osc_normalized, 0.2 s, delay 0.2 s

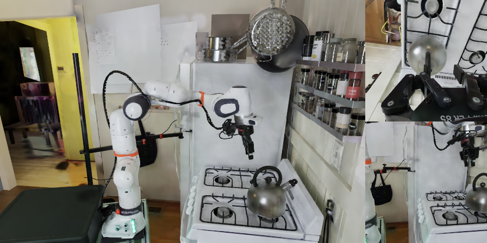R 594 -93 306, 20 -5 -98, 18 98 -1, 55. Camera 78 -1101 795, 17 94 -28, 98 -18 0

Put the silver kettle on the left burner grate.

[0.067, -0.030, -0.007, 0.002, 0.000, -0.005, -0.25]
